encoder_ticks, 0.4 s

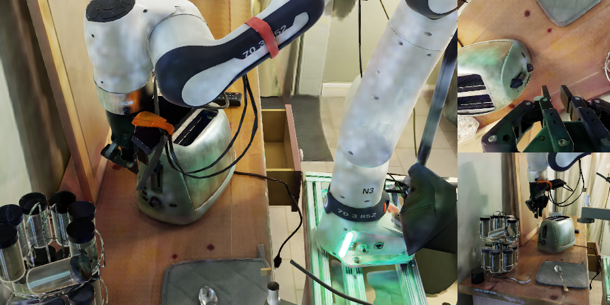R joints -11 -15 34 -127 -5 110 55, 437 150 233, 4 -23 -97, 52 83 -17, 23. Camera 213 959 874, 6 -80 -60, -100 -7 0
1925,1875,2430,599,1996,3299,2678,23

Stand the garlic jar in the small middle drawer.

1949,2039,2587,837,1903,3216,3028,57
